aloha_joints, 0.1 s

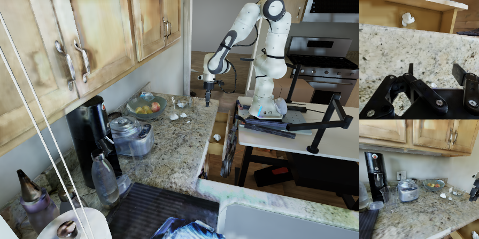R joints 25 -3 -17 -160 37 154 -29, 358 78 114, -3 25 -97, -5 97 25, 71. Camera 275 1339 751, 19 -84 -52, -98 -22 0
[0.437, -0.059, -0.289, -2.798, 0.654, 2.688, -0.501, 0.81]

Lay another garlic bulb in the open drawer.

[0.451, 0.162, -0.276, -2.532, 0.454, 2.635, -0.316, 0.91]
